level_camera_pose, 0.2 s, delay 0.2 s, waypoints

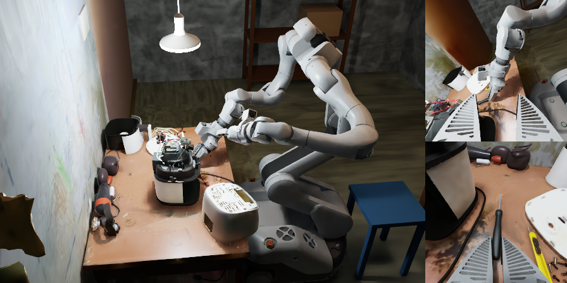R -103 1246 1640, -60 77 -23, -37 -1 93, 18. L 65 1004 1505, -35 58 73, 90 42 9, 83. Camera 1269, 0 56 83, 100 0 0
R474811660440577477463499593018 L516751626465558573590542509083

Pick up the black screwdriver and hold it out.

R477800662438573473457497590000 L516751626466558574590542509085
